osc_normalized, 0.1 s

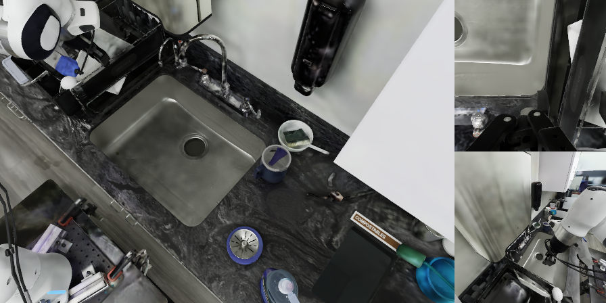R 526 276 409, 27 13 -96, -9 99 11, 49. Camera 266 -452 1102, 35 31 -88, 66 -75 0

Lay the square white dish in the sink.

[-0.024, 0.159, 0.001, 0.021, -0.077, 0.059, -0.13]
